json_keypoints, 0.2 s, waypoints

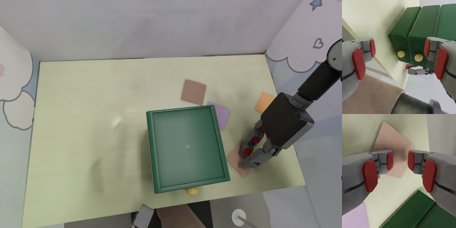R 253 -251 25, -52 24 -82, -74 35 57, 39. L 139 136 91, 75 -50 -44, 36 -24 90, 106. Camera 285 102 629, 26 -14 -95, -11 -99 12
{"right": {"points": [315.8, -279.5, 123.0, 275.0, -261.0, 7.9, 231.7, -240.2, 41.5]}, "left": {"points": [49.3, 195.6, 143.3, 162.0, 120.6, 147.7, 116.3, 151.0, 34.3]}}

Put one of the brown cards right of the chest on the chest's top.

{"right": {"points": [301.4, -271.0, 121.4, 259.0, -246.9, 7.9, 218.6, -223.6, 42.9]}, "left": {"points": [46.5, 195.2, 141.8, 158.8, 119.4, 146.1, 113.3, 150.0, 32.9]}}
